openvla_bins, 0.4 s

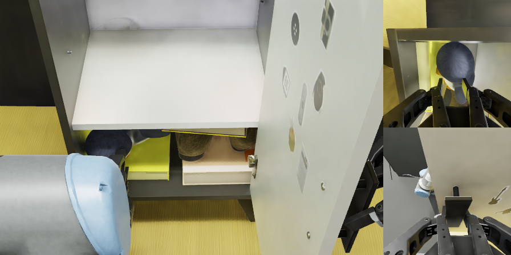R 182 92 594, -76 49 42, -8 -72 69, 32. L -140 71 1049, 2 -61 79, -3 -79 -61, 40. Camera 1013, 0 -70 -72

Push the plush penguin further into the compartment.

128 128 128 128 128 128 0 114 163 94 124 115 116 116
